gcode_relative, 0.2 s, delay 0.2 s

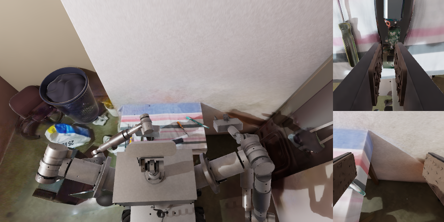R 374 -412 141, 76 3 -65, 6 -100 2, 69. L 279 64 63, 0 0 -100, -10 -100 0, 11. Camera -191 -49 1241, 50 -1 -87, -3 -100 -1

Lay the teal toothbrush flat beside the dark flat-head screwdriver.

T1 G91 G1 X6.0 Y19.3 Z-6.8 A-3.2 B6.4 C7.9 S50.4
T2 G91 G1 X1.4 Y52.8 Z12.3 A-0.2 B-1.1 C0.3 S23.9
